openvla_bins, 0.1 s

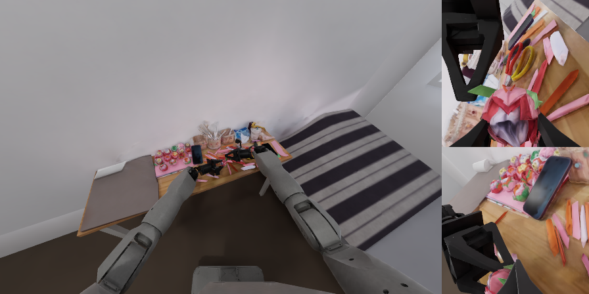R 38 58 851, -95 13 30, 26 -22 94, 0. L 9 107 856, 85 -22 48, 15 97 18, 36. Base. Camera 797, 1 -69 -73

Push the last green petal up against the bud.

126 131 126 128 128 128 0 129 128 128 128 128 128 100 128 128 128
